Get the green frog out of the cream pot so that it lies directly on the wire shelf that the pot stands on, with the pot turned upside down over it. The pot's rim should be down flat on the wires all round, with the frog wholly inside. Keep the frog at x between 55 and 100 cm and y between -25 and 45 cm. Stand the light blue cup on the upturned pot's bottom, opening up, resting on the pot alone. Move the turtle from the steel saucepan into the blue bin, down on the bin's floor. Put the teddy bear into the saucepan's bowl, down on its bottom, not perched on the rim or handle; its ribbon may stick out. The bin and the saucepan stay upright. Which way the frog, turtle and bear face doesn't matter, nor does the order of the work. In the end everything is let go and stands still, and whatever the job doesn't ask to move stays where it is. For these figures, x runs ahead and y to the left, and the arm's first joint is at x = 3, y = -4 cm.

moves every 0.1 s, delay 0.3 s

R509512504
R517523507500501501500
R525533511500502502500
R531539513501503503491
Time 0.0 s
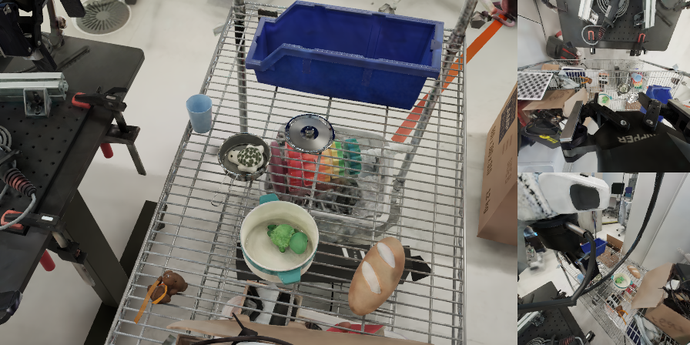C556 R435615375514599499518499598085e316521412

R534542513501504503491
R536540512501504502494
R537538512501504502500
R538537512501504502500
R538536512501504502500
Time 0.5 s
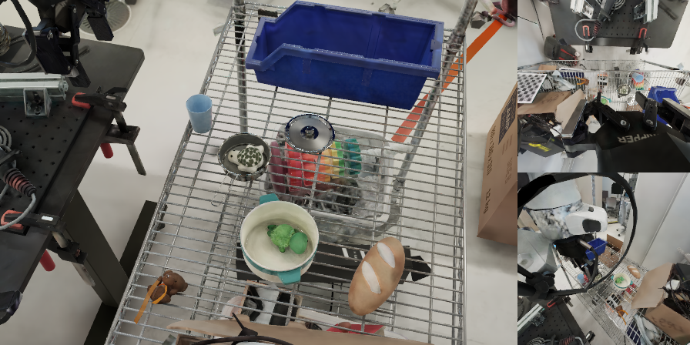C556 R442627379511599498519500598075e326519410

R539536512501504502500
R539537512501504502500
R539537511501503502500
R539538511501503502491
R539538511500503502490
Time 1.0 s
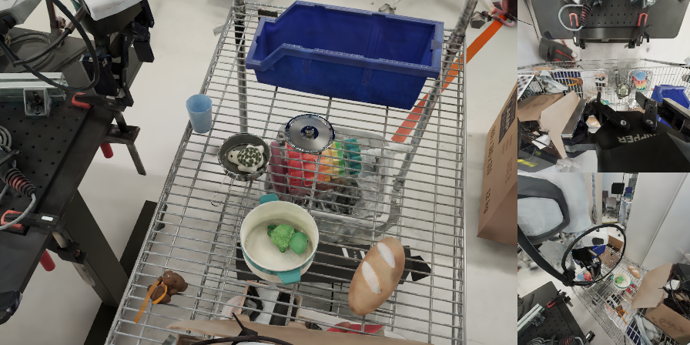C556 R452641383509600499523499597076e343520406

R539538510500504502493
R539538510500504502500
R539539510500503502500
R539539509499503502500
R540539509499503502491
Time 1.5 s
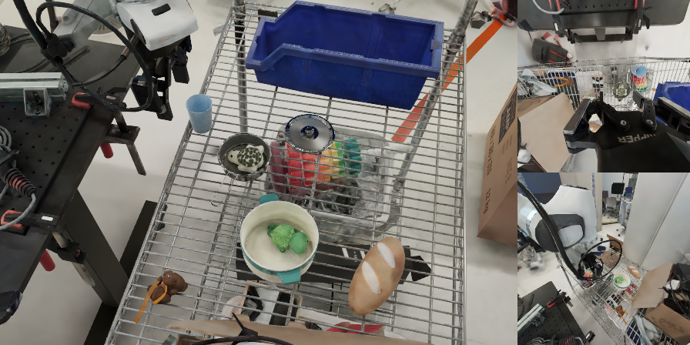C556 R462655388506600500526498597066e361525403

R540539510499503502491
R538537509499503502494
R531528506
R528524504
R525519503499502500500
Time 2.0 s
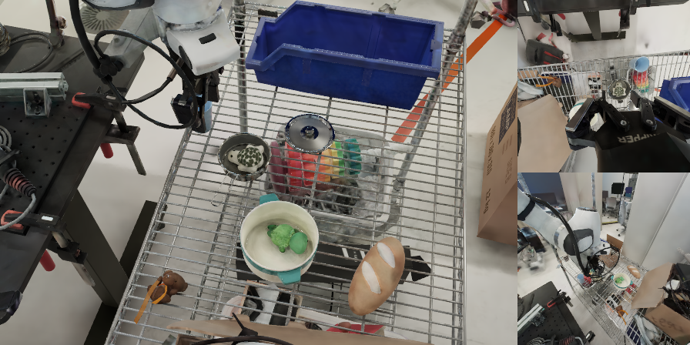C556 R473669393502600501529499596057e376533402

R523517502
R521515502499502500500
R519513502
R517511501
R515509501
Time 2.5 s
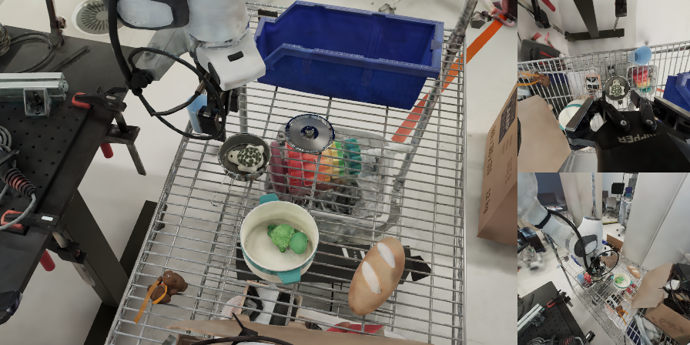C556 R479678395501600501530499595057e386540402

R514508501498502500500
R513507501
R513507501
R511505499
R509503498
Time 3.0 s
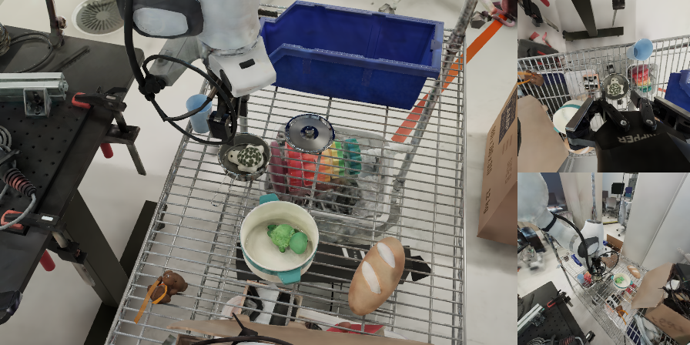C556 R483682397500600501531499595057e390543402

R507501497
R506500496
R505500497
R503500498
hold
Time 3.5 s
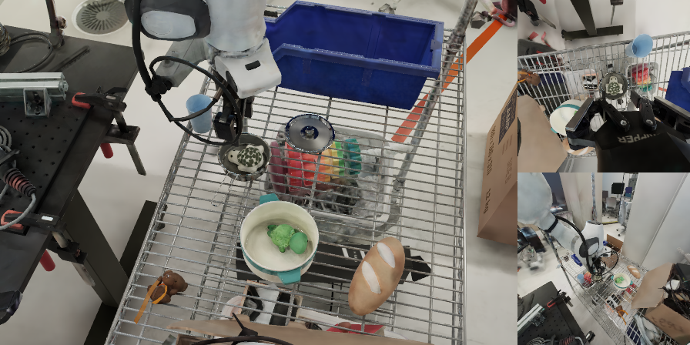C556 R485684397500600501532499595057e391545402

hold
hold
R498500500
R498499500
R498499500
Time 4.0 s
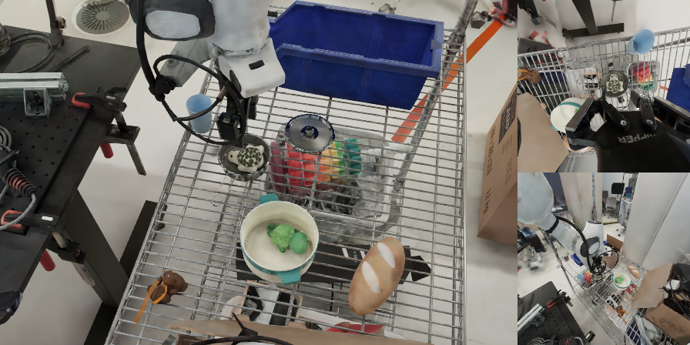C556 R486684397501600500533500595057e392546402

R498499500
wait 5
R501514501
R502529502
R502536502
R505542502
R508541501
R509537500
R509531500
R509525500
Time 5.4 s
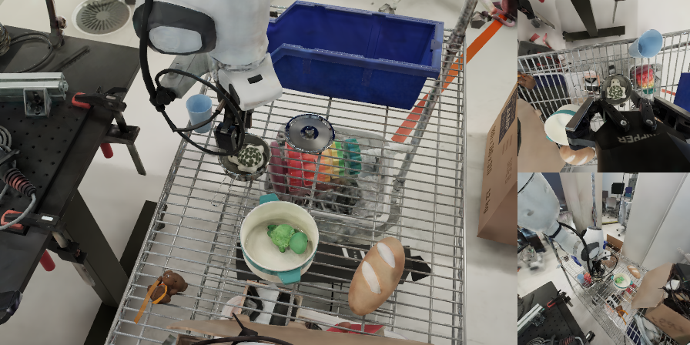C556 R484692397498600500532501595057e395550402

R509517500
R509514500
R508512499
R508513499
R507513499
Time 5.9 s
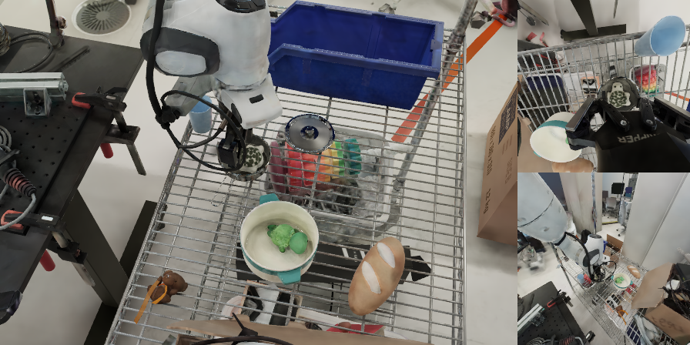C556 R484701397498600500532501595057e400556402

R507514500
R507515500
R507512500
R507509500
R506507500
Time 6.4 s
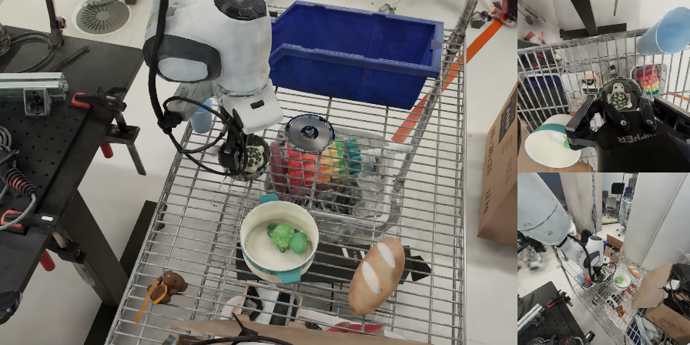C556 R485704397498600500532501595057e401558402

R506505500
R505504500
R503503500
R502502500
hold
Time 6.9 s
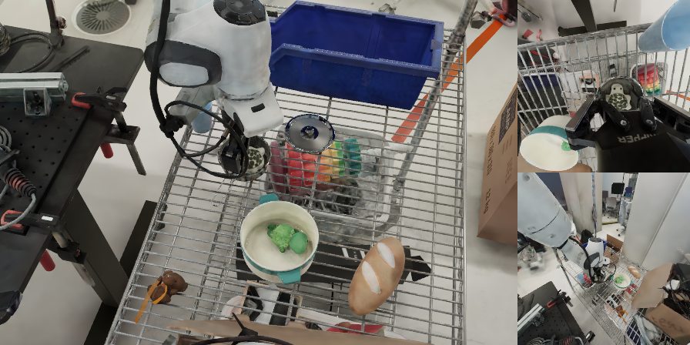C556 R486706397499600500532500595057e402559402

hold
R499499500500499501460
R499499500500499501460
R499499500500500501460
R498500500501500501460
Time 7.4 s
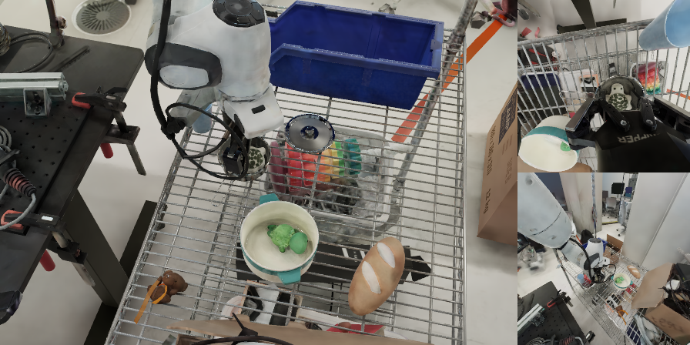C556 R486707397501600500532500595055e402560402

R498500500501500501460
R498500500501500501460
R498500500
R498500500
R498500500
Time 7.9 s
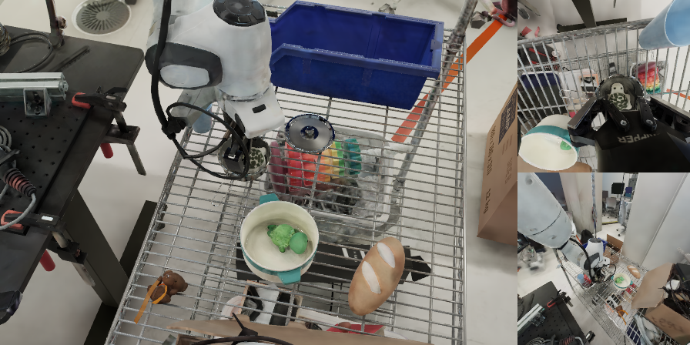C556 R487707397501600499532500595048e402560402

hold
hold
hold
hold
hold
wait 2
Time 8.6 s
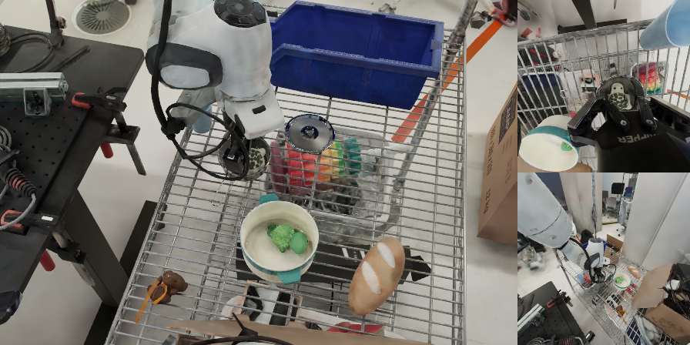C556 R486707397500600500532501595048e402560402

hold
hold
hold
hold
R500492501
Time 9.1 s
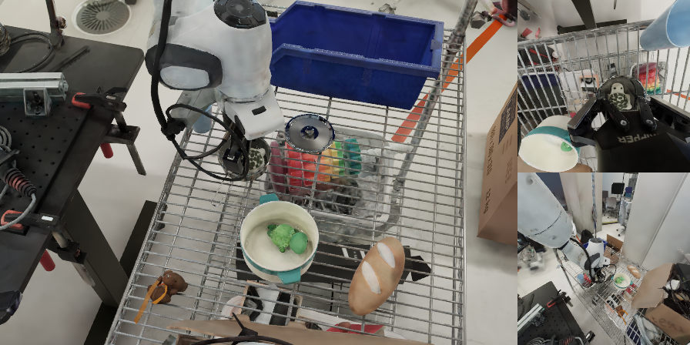C556 R486707397500600500532500595048e402560401

R500485501
R500464500500496500490
R499444499499492500490
R499430499499485500490
R496425499499479500490
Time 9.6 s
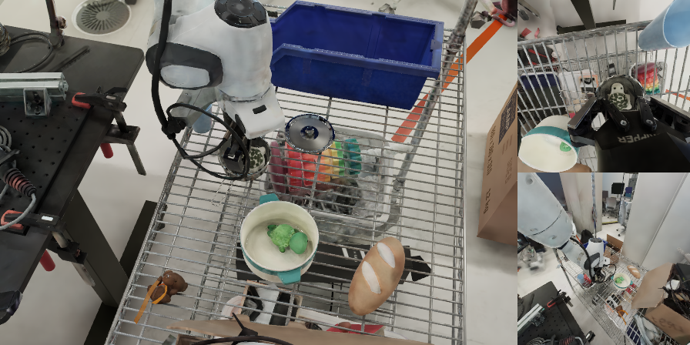C556 R487706398500600501532500595048e402559401

R495429505499475500490
R495435510498474500490
R499449519498474500490
R504460526497475499490
R505474522497480499490
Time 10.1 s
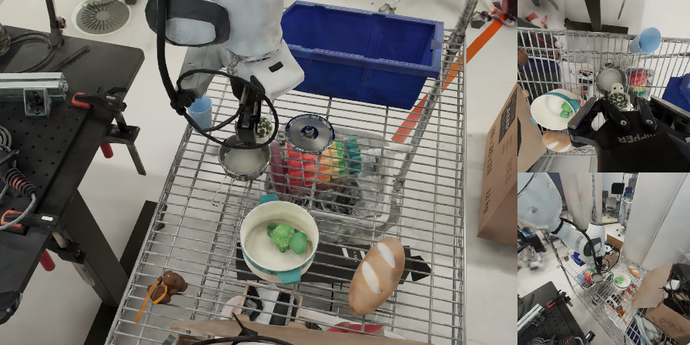C556 R490684400500600502511498599048e395549401

R510482525497480499490
R514487527497480500490
R515490523496482500490
R520491527496481499490
R523493531496480499490
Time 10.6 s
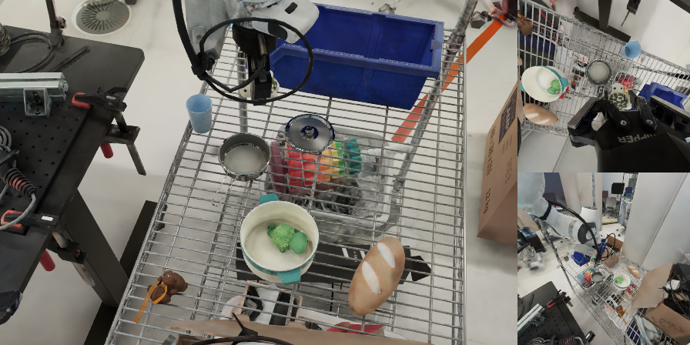C556 R492672411500600503482497598047e391544403

R522496526497483499490
R524496529497482499490
R525496530497480499490
R523497526496482499490
R525496529496481499490
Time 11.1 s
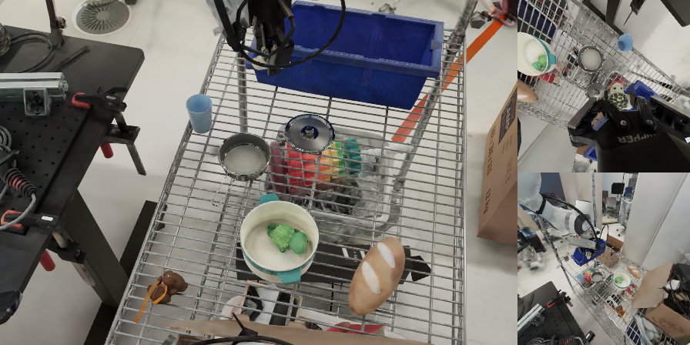C556 R497668424499600503459497591047e392546406

R527496532496480499490
R525497527497483499490
R527498530497482498490
R528499532497480498490
R526500528497483498490
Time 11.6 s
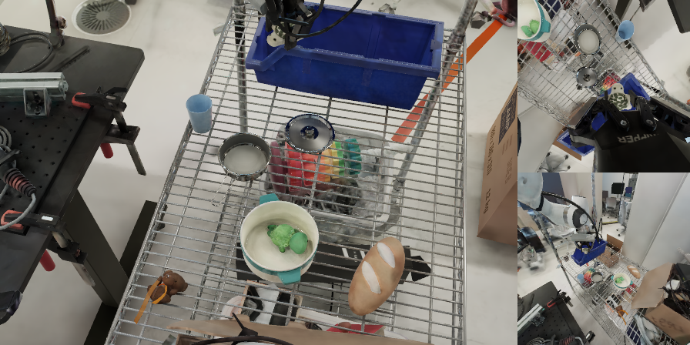C556 R503665436498600503439497579047e397551409

R526509529497481498490
R527519530496480498490
R524521524496483498490
R521532518497484498490
R518540511497484498490
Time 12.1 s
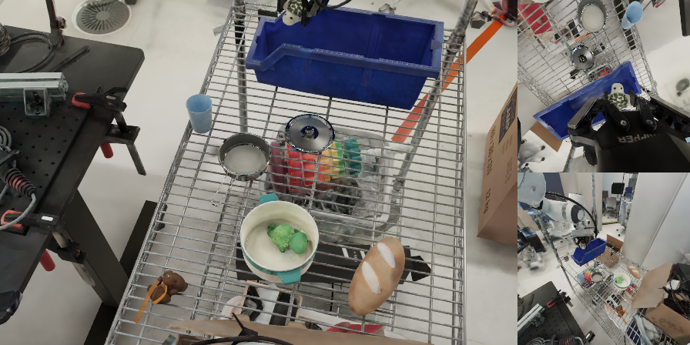C556 R509664448498600503422497562047e401558413

R515539505497485498490
R514543503497490497490
R514545503497494496490
R514547503497497495490
R514538503497498495490
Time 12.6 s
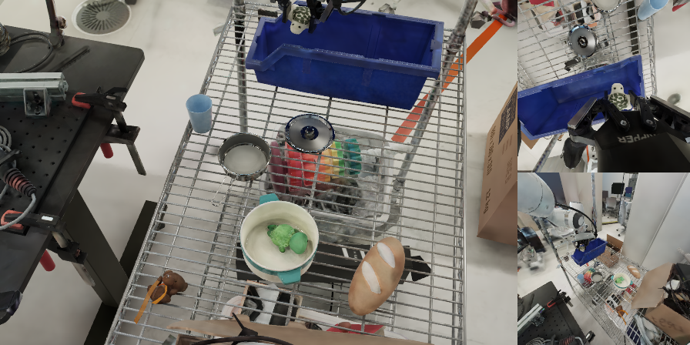C556 R512676454496600503411495546047e407569416

R514536502497498495490
R514533501497499495490
R514530501496499494490
R514528501496499494490
R514524501496499494490
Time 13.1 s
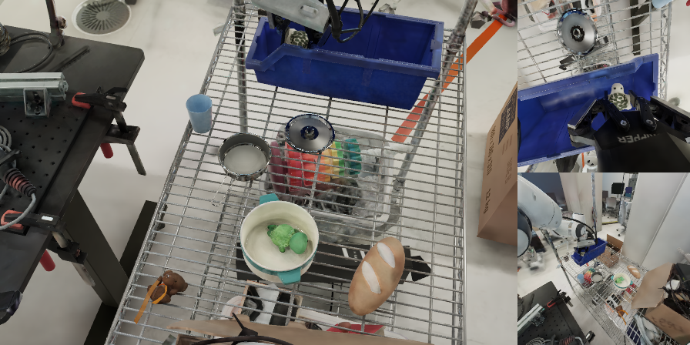C556 R511691455495600503410494543047e410578417

R513520501496499495490
R513516500496499495490
R514513500496498494490
R513512500496498494490
R513512500496498494490
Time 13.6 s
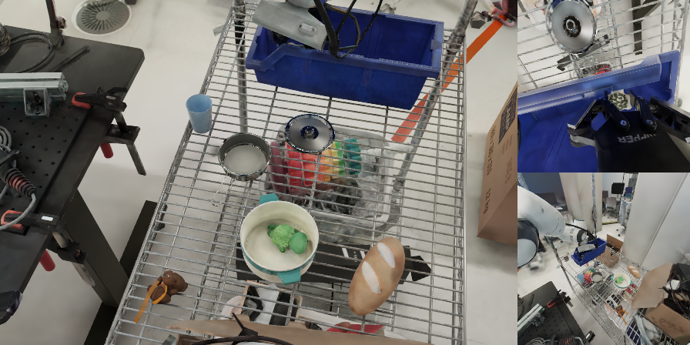C556 R512700455495600504410494543047e411584417

R512511501496499495490
R512510501496499495490
R512509501496498495490
R512506500496498495490
R511505500496498495490
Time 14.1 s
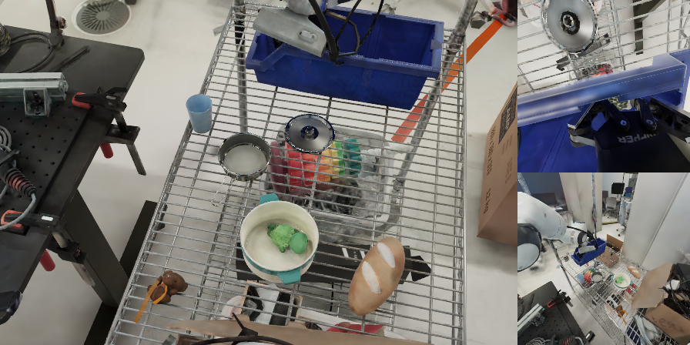C556 R512704455495600504410494543047e412586418

R511503500496499495517
R511503500496499495517
R511503500496499495517
R510503500496499495511
R509503501496499495500
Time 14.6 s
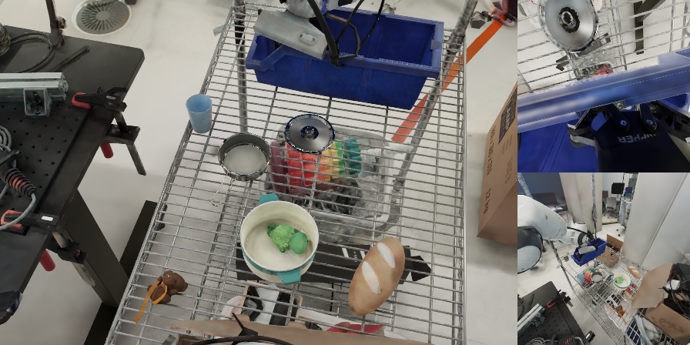C556 R512705455495600504410494543051e412588418

R506502501497500497500
R503501500
hold
R501500498
hold
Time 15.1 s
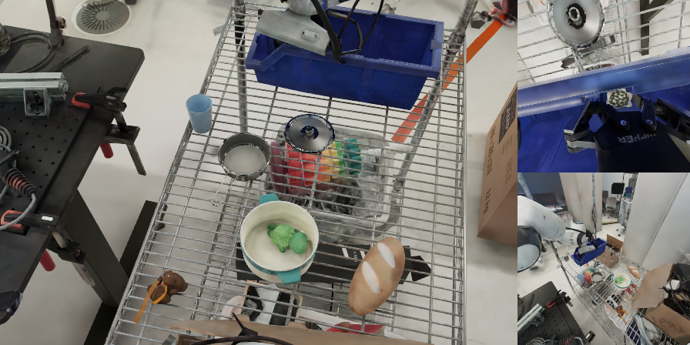C556 R515706455499600500409499541065e412589420

hold
hold
hold
hold
hold
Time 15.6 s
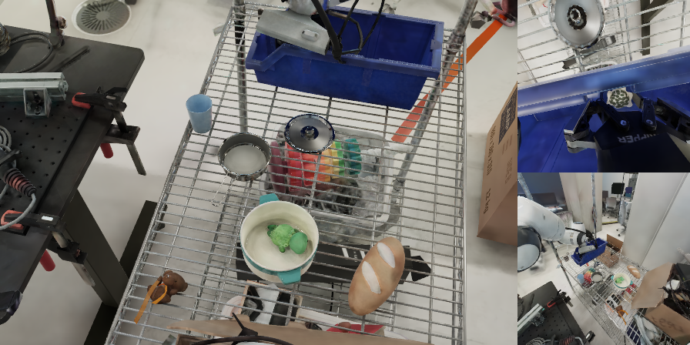C556 R515706455500600500409500542065e412588420

hold
R499492500
R499485500
R499461500
R498439500
R495420500
R488411499
R479412491500500504500
R472417484499501504500
R463442472499502505500
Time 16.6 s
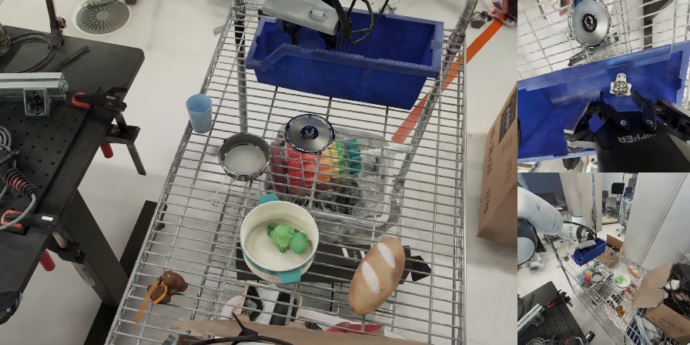C556 R520691455503600500410503543064e411582420

R457464463499502505500
R453482458500503505500
R458493468500502505500
R460498469501501503500
R461501469501501502500
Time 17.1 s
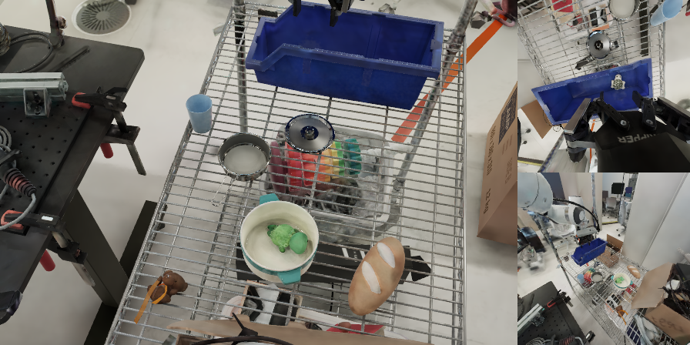C556 R517667447504600497410505544064e405565416

R460502465
R465500471
R464499468500500502500
R464499465
R462500461500500501500
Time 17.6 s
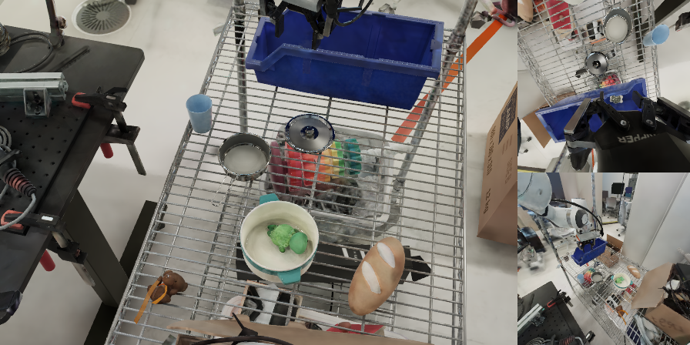C556 R509669434502600496412503548064e400557409

R467499469
R466499467500500501500
R465499466
R463500462500500500500
R467499469
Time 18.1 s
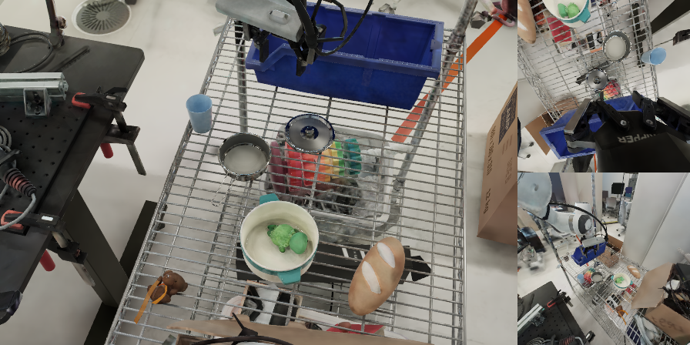C556 R502671421501600495413504550064e396551404

R466499467500500500500
R465499466500500501500
R463500461500500501500
R468499469
R467499467500500500500
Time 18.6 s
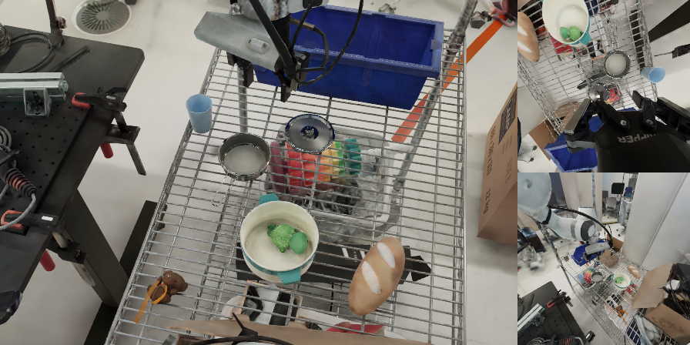C556 R495674409502600494414505551064e393547400

R467499467
R464500463499500500500
R468499470
R468499468
R467500466499500500500
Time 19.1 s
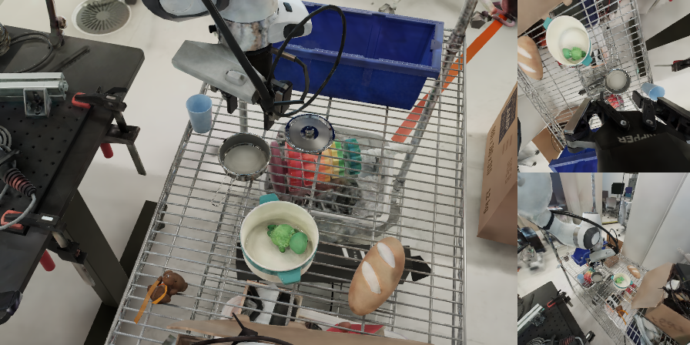C556 R489676395501600493416505553064e389544397

R465500461
R469499468
R469499467499500500500
R468500466
R466501462498500500500
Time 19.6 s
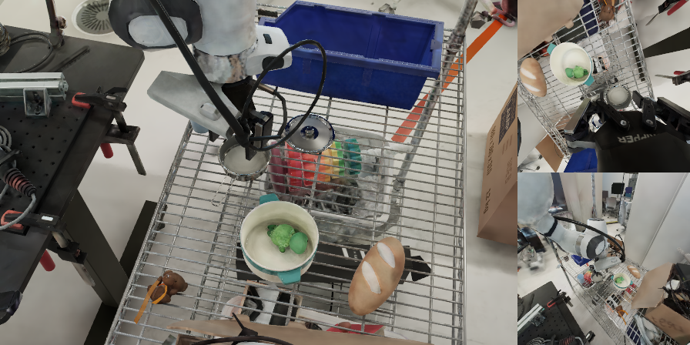C556 R481679382501600492417506555064e386542393

R470499470
R469499469
R469499468499499500500
R466500463499500500500
R470499470
